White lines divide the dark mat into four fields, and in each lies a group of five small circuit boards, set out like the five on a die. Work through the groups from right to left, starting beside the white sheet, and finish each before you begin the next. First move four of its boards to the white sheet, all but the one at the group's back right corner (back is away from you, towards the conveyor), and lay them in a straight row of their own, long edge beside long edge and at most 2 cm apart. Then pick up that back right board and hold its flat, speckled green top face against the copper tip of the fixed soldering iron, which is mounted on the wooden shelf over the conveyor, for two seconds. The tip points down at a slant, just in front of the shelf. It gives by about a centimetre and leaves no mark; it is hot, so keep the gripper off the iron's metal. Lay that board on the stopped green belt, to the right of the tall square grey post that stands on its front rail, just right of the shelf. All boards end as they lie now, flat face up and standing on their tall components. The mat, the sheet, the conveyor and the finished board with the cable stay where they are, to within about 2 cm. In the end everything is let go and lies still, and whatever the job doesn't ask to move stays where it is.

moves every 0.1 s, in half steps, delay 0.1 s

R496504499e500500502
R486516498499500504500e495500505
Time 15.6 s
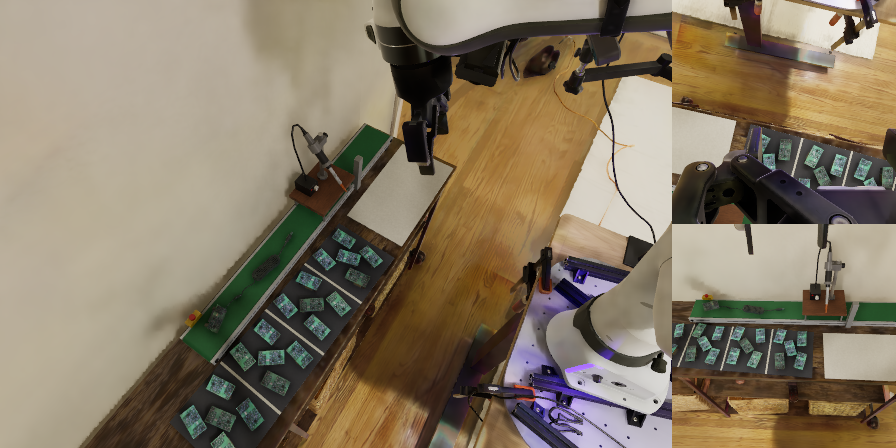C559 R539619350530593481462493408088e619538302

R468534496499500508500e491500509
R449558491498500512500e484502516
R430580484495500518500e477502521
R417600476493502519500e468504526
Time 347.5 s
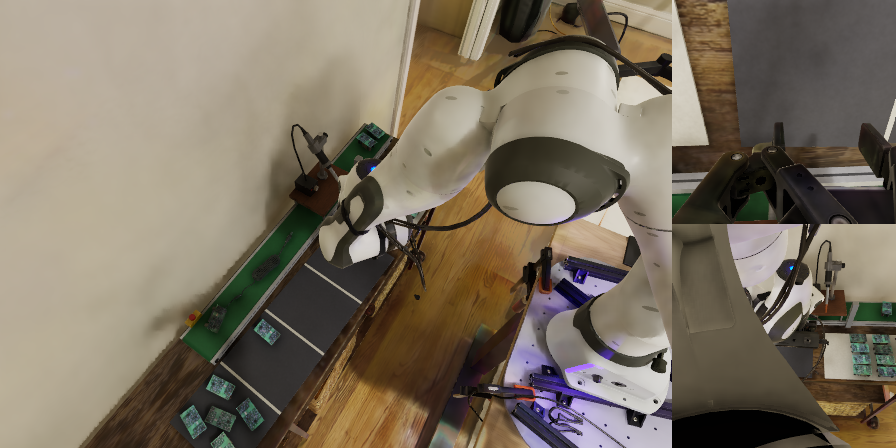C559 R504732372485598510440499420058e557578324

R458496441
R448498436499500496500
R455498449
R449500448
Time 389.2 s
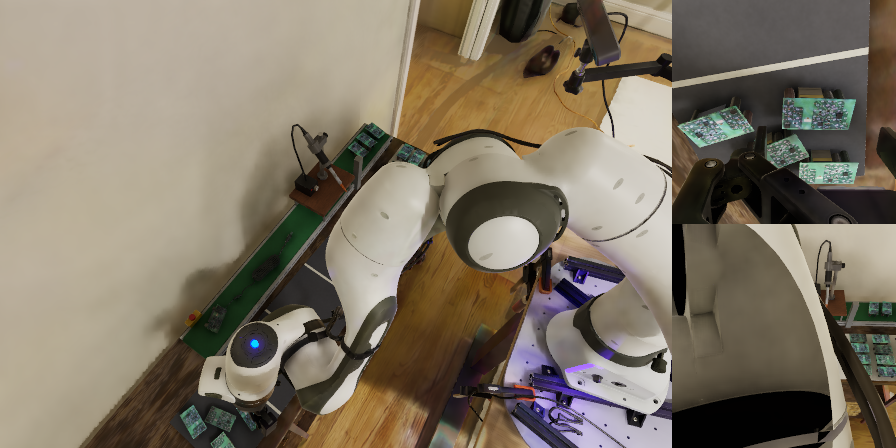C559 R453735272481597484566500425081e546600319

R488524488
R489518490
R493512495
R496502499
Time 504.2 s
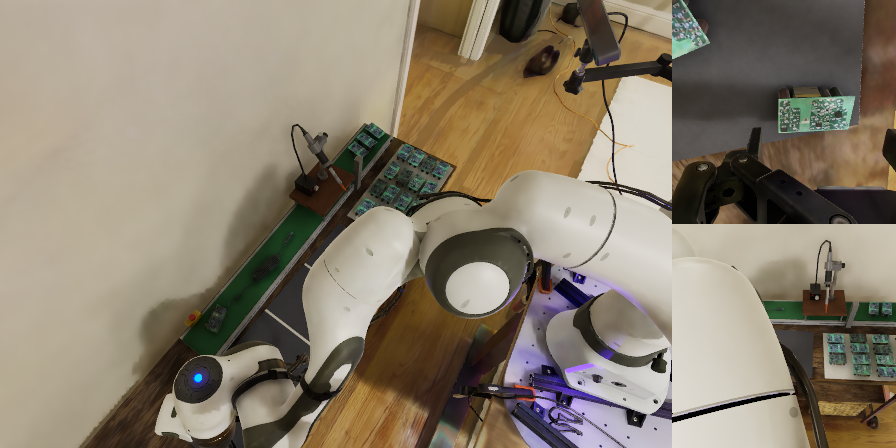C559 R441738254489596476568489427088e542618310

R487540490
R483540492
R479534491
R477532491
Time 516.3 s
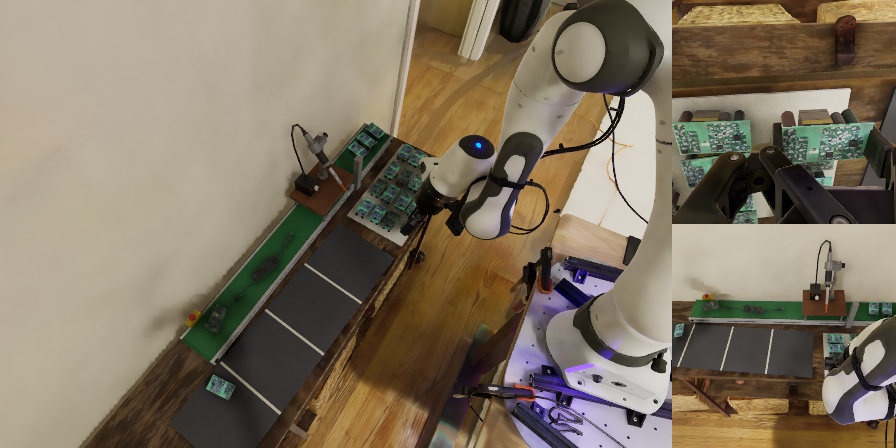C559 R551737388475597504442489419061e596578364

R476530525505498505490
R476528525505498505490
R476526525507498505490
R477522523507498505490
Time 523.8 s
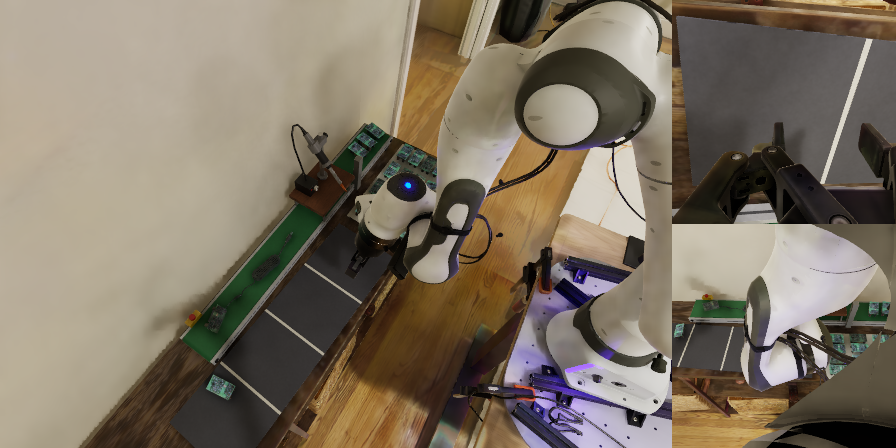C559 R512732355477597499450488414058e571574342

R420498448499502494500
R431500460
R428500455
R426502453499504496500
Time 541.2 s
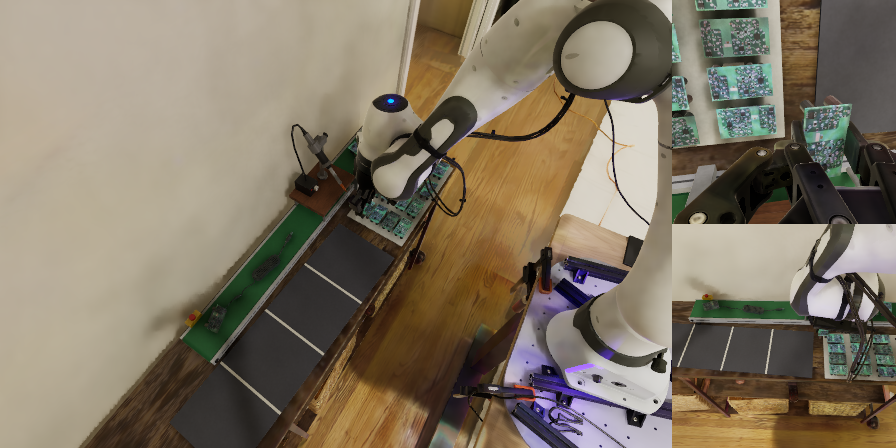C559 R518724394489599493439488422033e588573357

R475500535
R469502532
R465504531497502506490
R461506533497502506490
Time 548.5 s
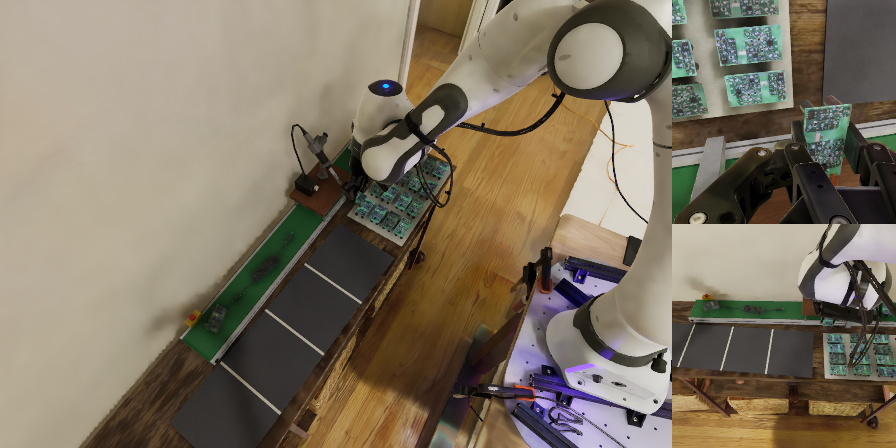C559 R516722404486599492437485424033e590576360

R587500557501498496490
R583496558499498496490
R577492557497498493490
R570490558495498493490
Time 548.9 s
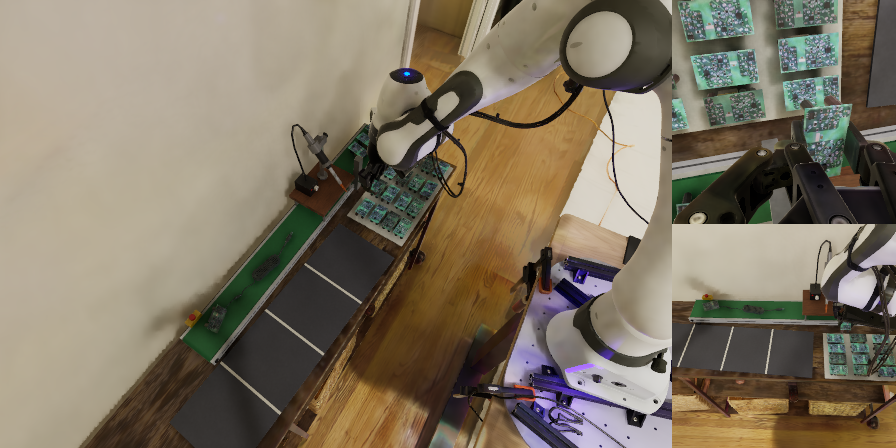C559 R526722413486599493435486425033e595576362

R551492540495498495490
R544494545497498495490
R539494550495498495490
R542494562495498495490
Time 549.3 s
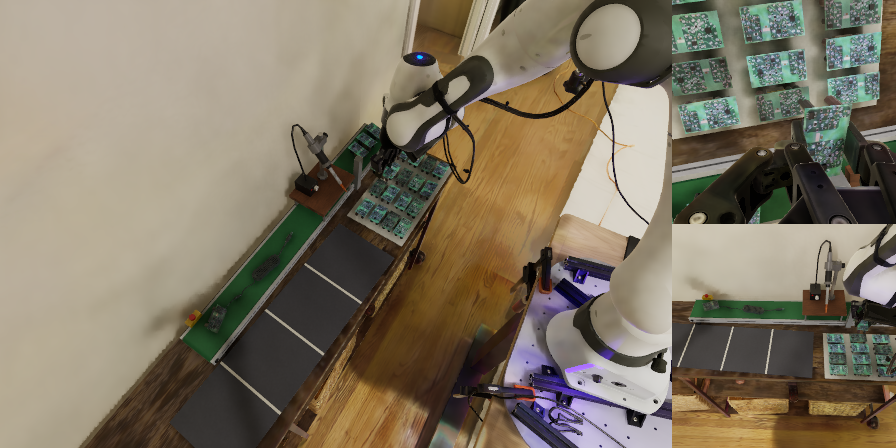C559 R534719424487599493433486427033e600576364

R533500549495498495490
R514500557494498497490
R496502560494498497490
R485500565494498497490
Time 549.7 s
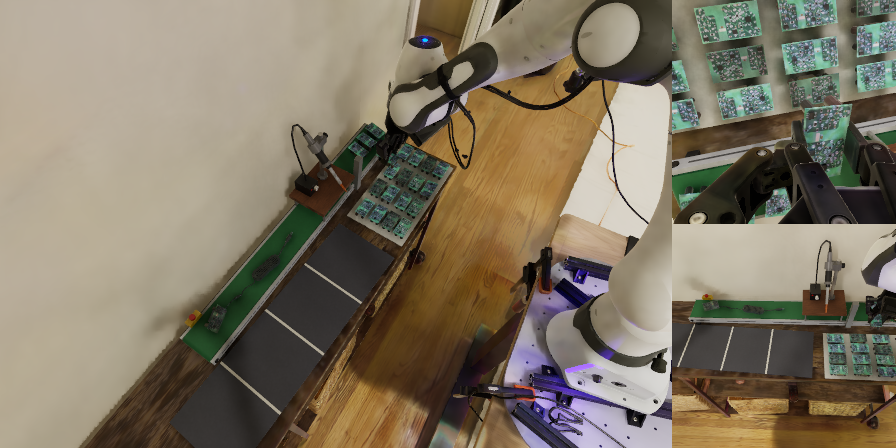C559 R537716432488599493432486428033e601578366

R458500557495500495490
R435502543495500495490
R415504532495500495490
R431510518495500493490
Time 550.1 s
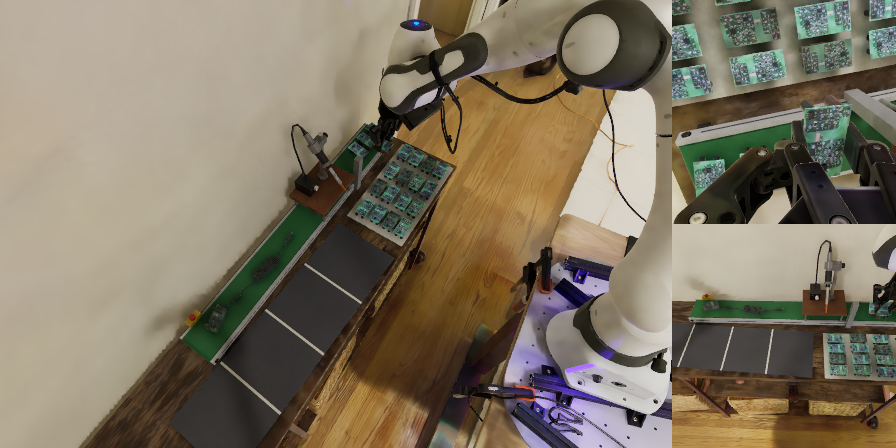C559 R532714441488599491431485429033e599583368

R431516515495502493490
R431520516497504493490
R425520520497504493490
R433542519497504492490
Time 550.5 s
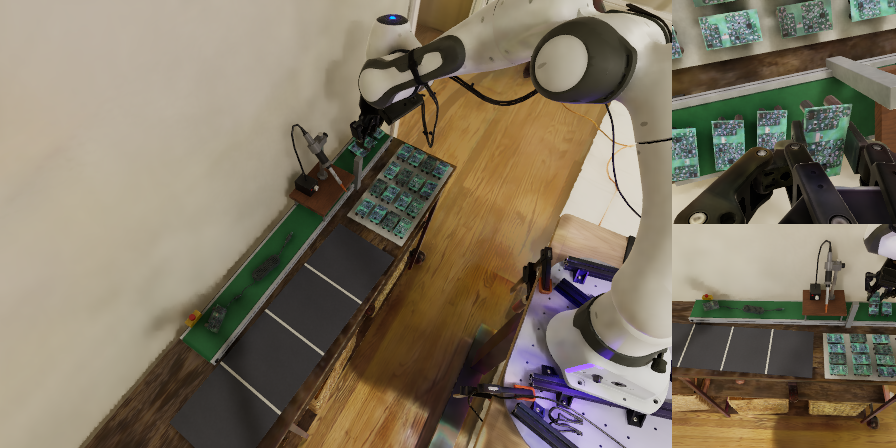C559 R520713444488599490430484430033e593591369

R443562516497504492490
R466582511497502493490
R483588508499500494490
R497580506499500494490
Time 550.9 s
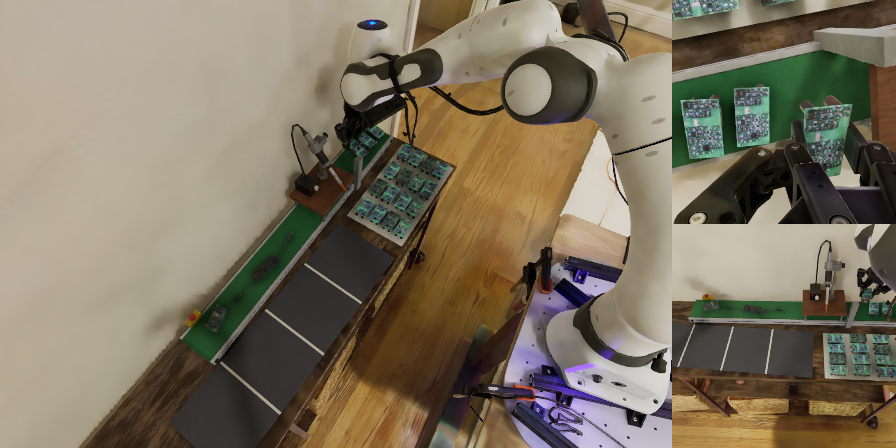C559 R511720446489599489429484432033e587601370

R501556504501500494490
R501542504501498494490
R502534502503496494490
R500528500503496494490
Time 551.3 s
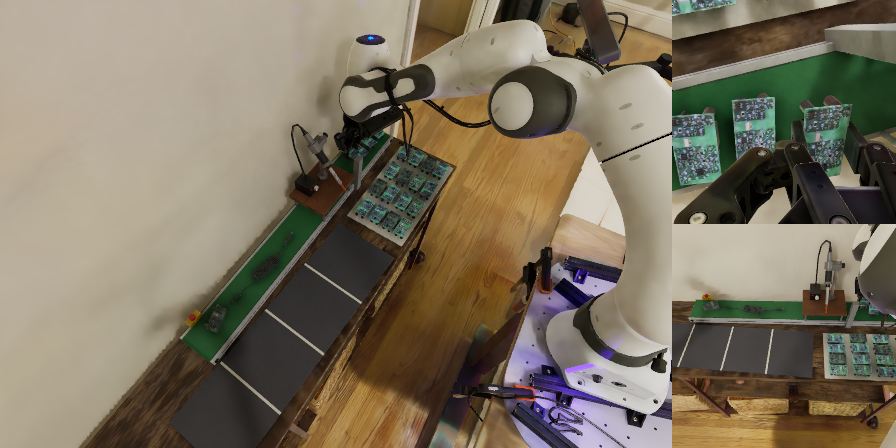C559 R511728446488599488428483433033e586609371

R502530498503496492490
R502530498503496492490
R502528498503496492490
R502526498503496494490
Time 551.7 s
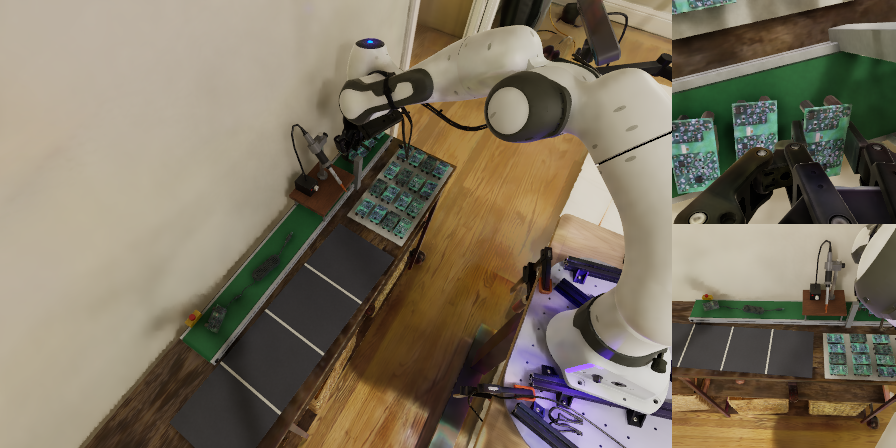C559 R511731446488599488427483433033e585612371

R502524498503496494490
R505524497503494494490
R505522495503494494490
R505520495505494495490
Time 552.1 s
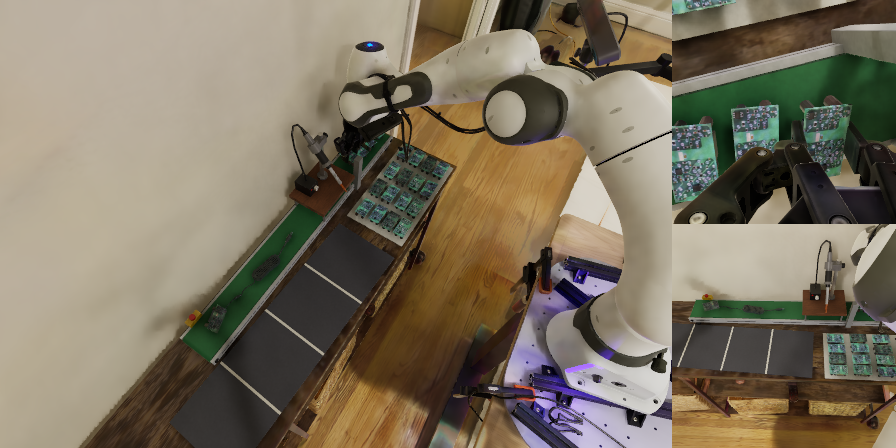C559 R511733446488599487427483434033e585613372

R505516497505494495490
R505514497505494495490
R505514495503494492490
R507512495503494492490
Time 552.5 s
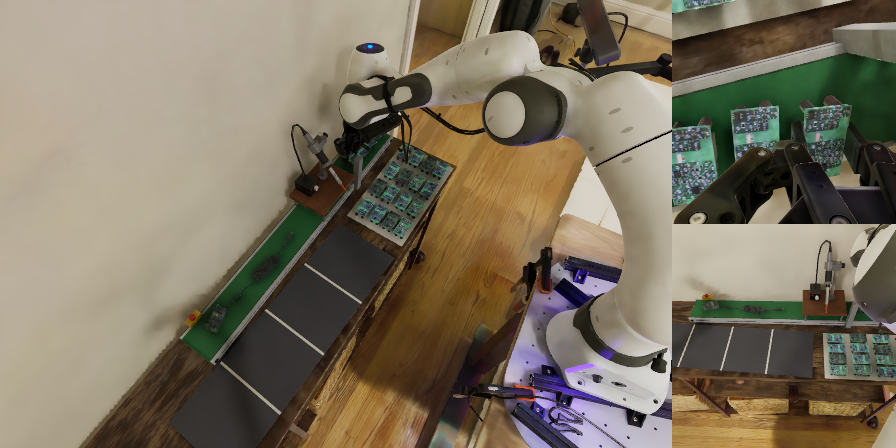C559 R511733446488599488427483434033e585614371

R507512495503494492490
R505512495503494494490
R503508496
R502504498
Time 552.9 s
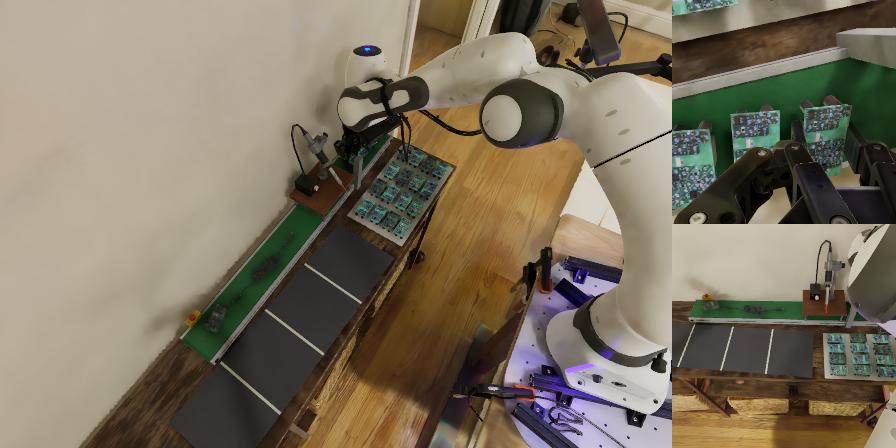C559 R511735445491599489428486432033e584614371

hold
R503498505
R503498505
hold
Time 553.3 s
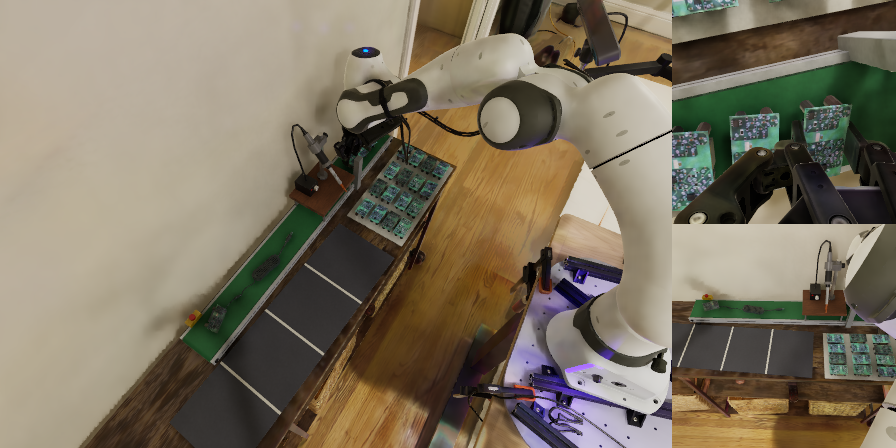C559 R512735445492599489428486432033e583614371

hold
hold
R500498500500500500514
R500498500500500500507
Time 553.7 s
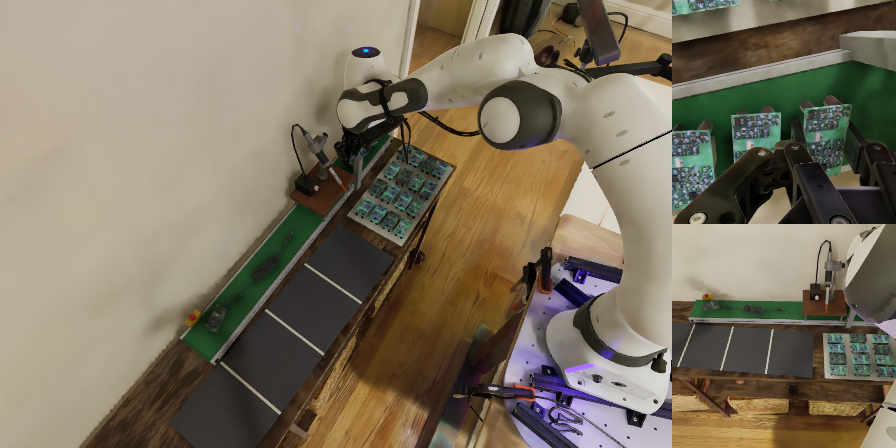C559 R512735446492599489429486431033e583614371

R500500500500500500507
hold
hold
hold
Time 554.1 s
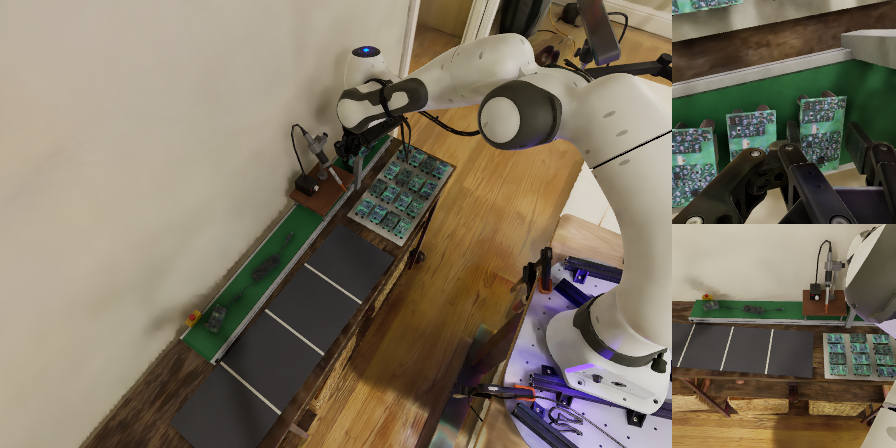C559 R512735446492599489429487431040e583614371

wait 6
R503494494
R505488491
R507476491
R508462489
R507422491
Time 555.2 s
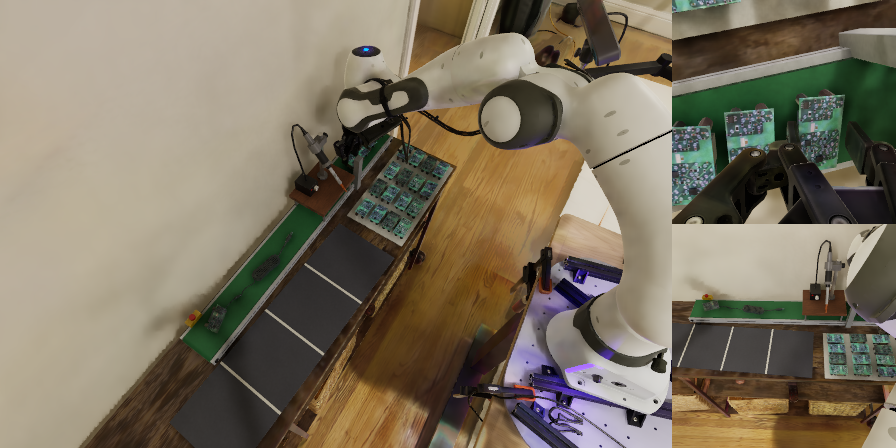C559 R511734446491599489429486431040e583613371

R507384491
R514352488
R521336481
R555352455495502495500
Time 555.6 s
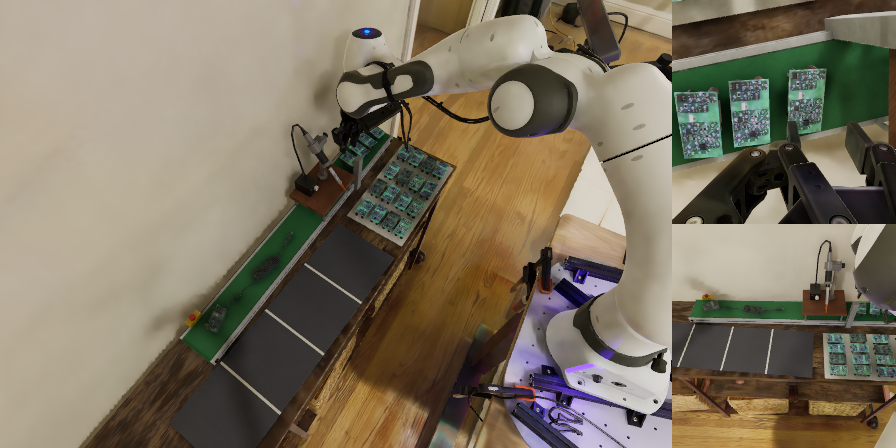C559 R510721448489599491430486430040e585605370

R584374431495504495500
R596418421495504495500
R592450422494506497500
R577470430496506499500
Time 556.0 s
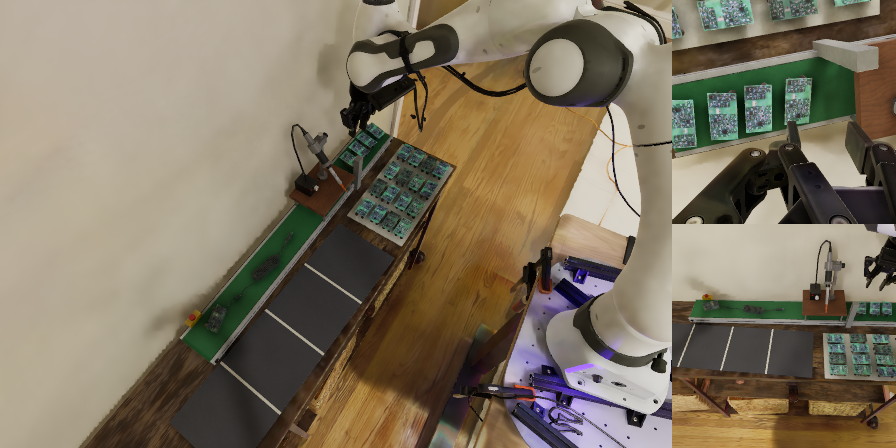C559 R517703444491599490430487430040e591587367

R557482441496504501500
R541486451
R532486460
R527484467
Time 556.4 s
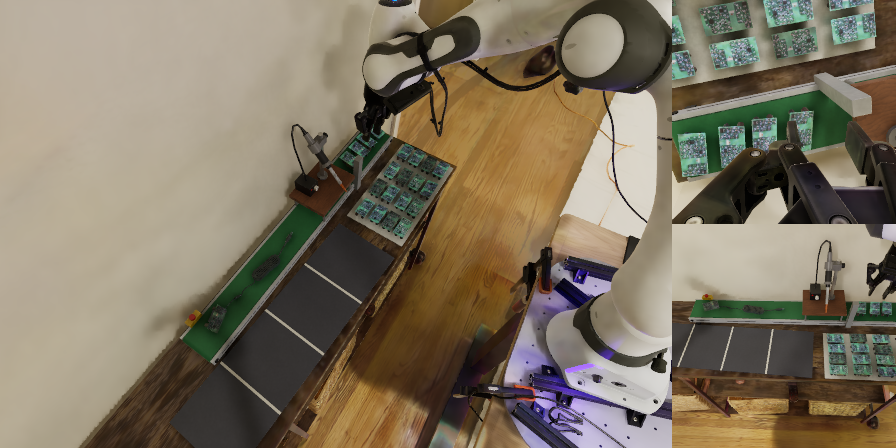C559 R525701438493599490429487430040e596578364

R526482471
R526482473
R526480473
R522482475
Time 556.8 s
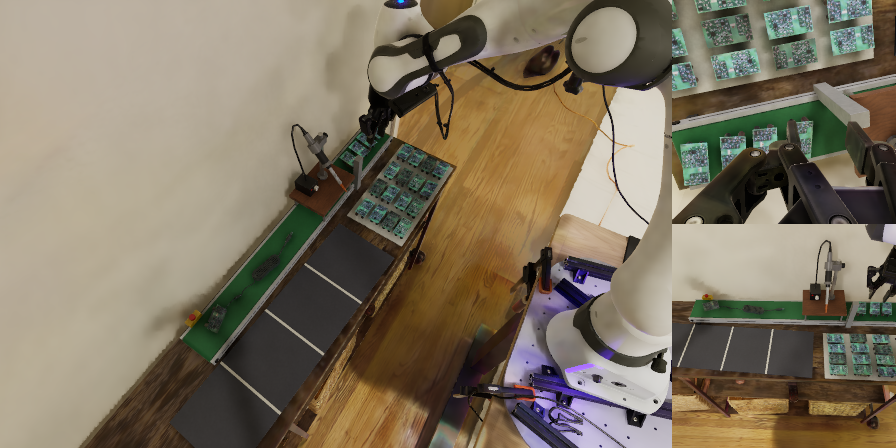C559 R528701436493599489429487430040e597576363

R517482478
R513484482
R510486483
R508486485
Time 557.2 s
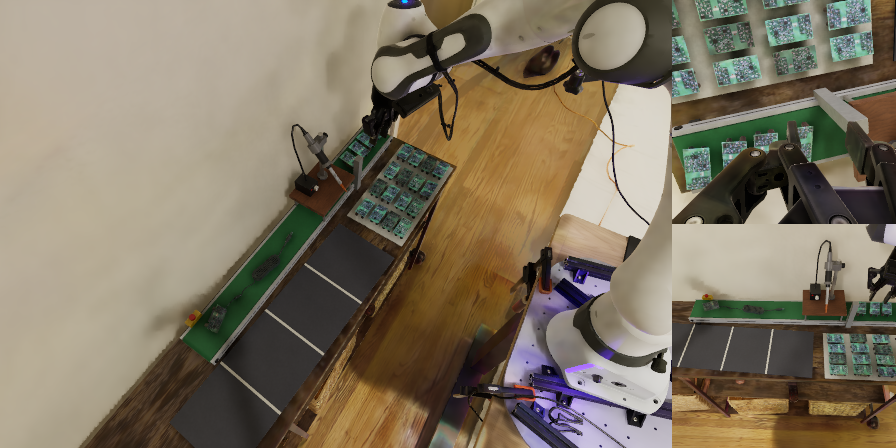C559 R529700435493599489429487430040e598574362

R508486487
R510488489
R509490493
R505494497
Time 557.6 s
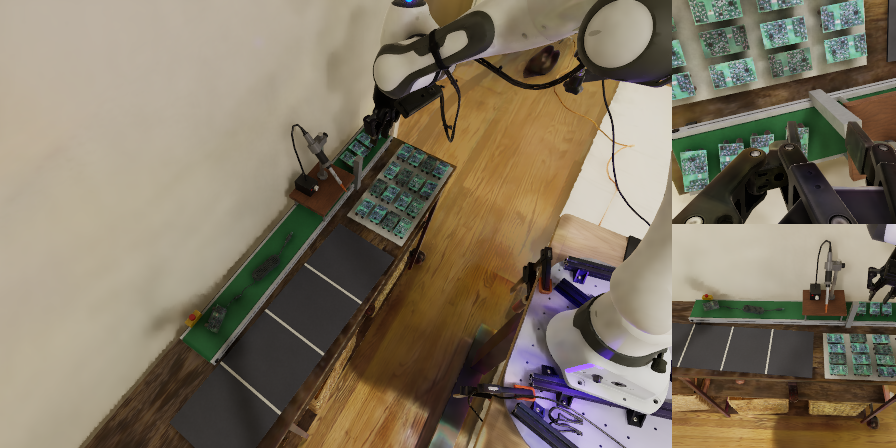C559 R530699433491599489429485431040e599572361

hold
hold
R497506504
R497506504
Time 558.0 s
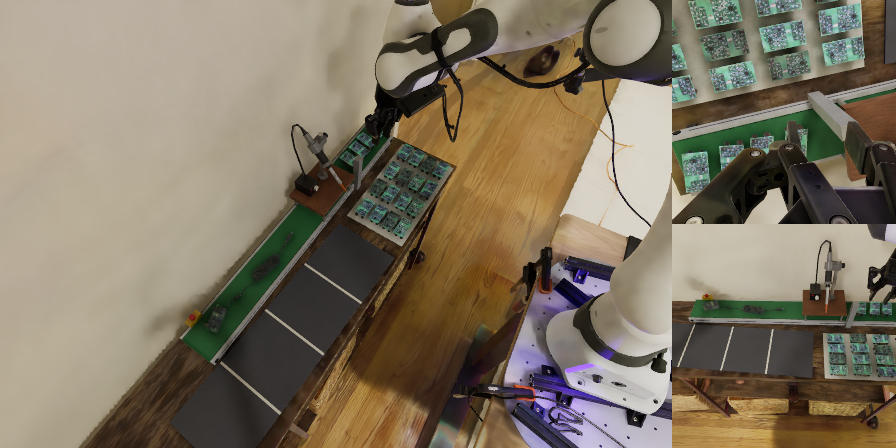C559 R531698433491599489429486431040e599571360

R497504504
R497504504
R497504504
R495504503
R495504503
R495504503
R495504503
R495504503
R497502504
R497502504
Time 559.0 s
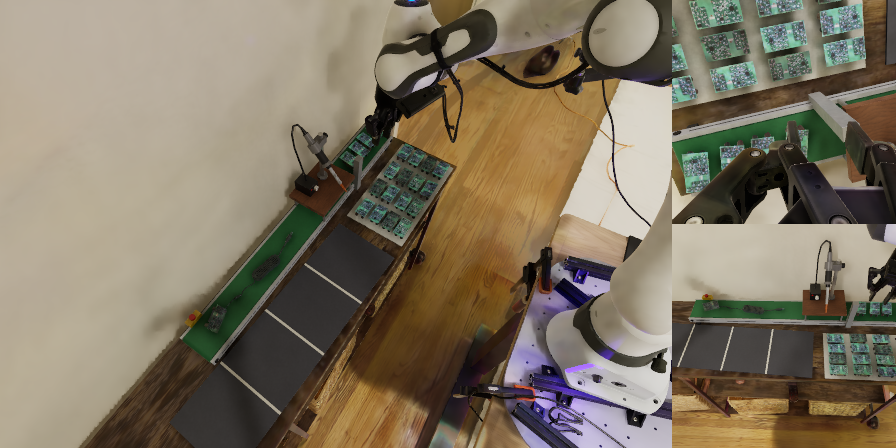C559 R531699433491599489429486431040e599571360

R497500504
R497500504
R497500504
hold
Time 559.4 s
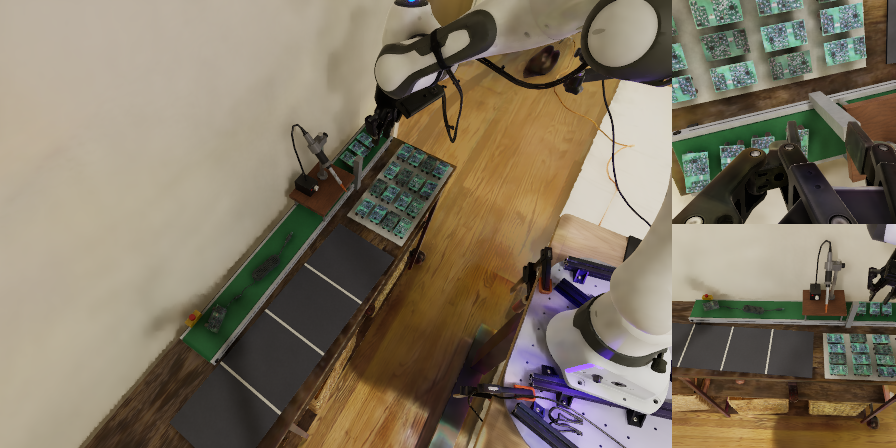C559 R530699433491599489429486431040e599571361

hold
hold
hold
hold
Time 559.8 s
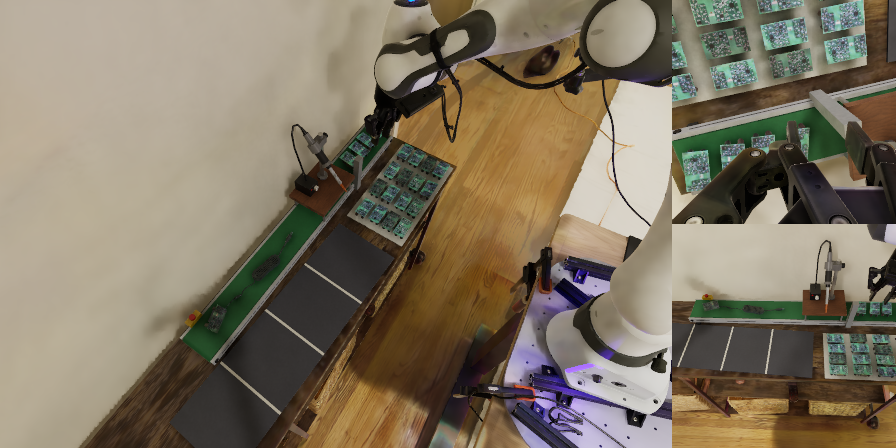C559 R530699433491599489429486431040e599572361

hold
hold
hold
hold
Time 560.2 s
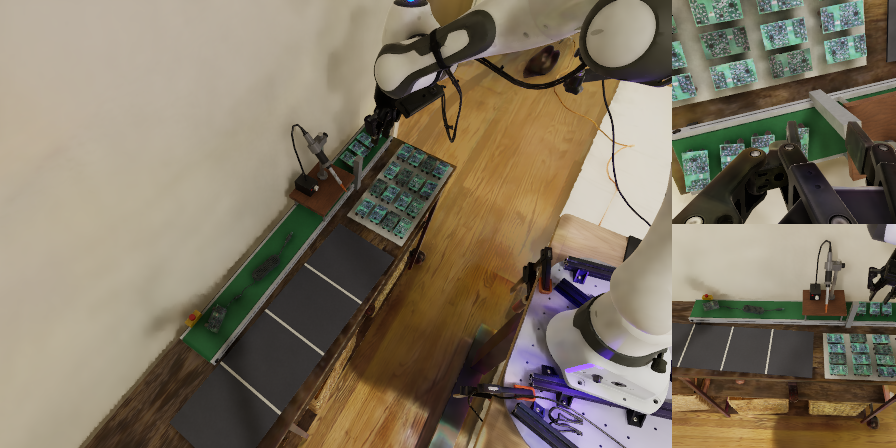C559 R530699433491599489429486431040e599572361

hold
hold
hold
hold
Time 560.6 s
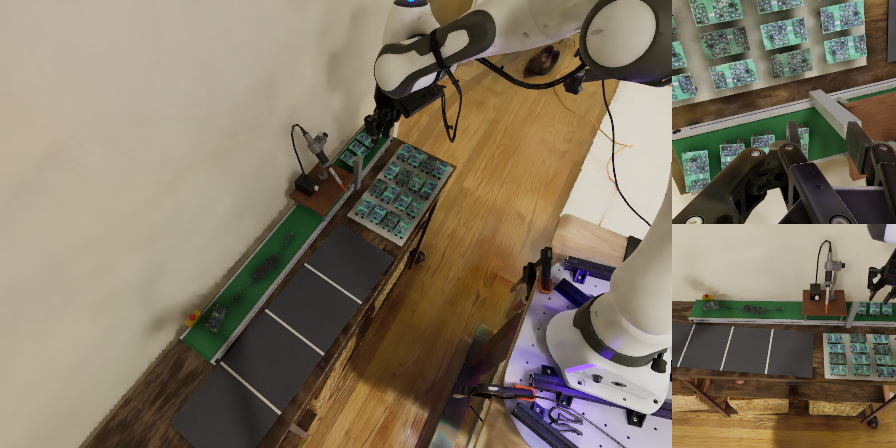C559 R530699433491599489429486431040e599572361

hold
hold
hold
hold
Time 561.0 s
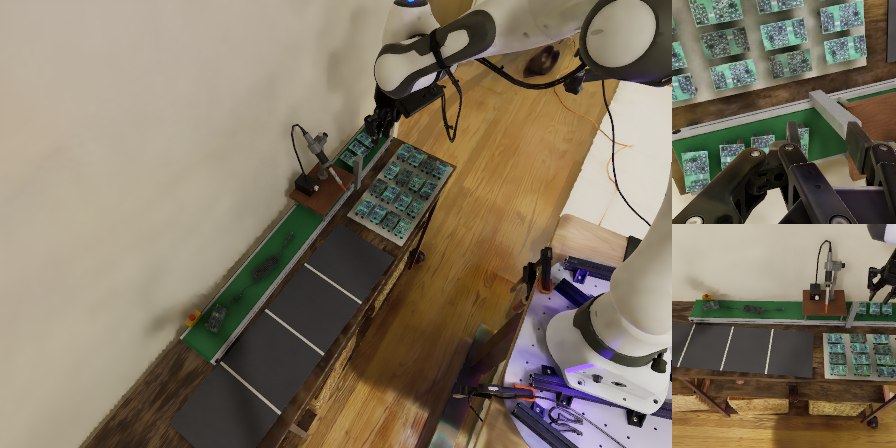C559 R530699433491599489429486431040e599572361

done
